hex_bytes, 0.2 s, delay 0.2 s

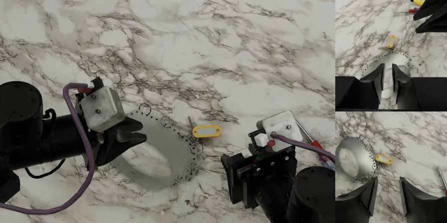R 114 657 204, -36 37 86, 92 0 39, 39. L -42 635 232, 91 28 32, 35 -4 -94, 12. Camera 755, 0 92 38, 100 0 0

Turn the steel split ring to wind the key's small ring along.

7E583787C9B583578B85C801800809800800800DB8
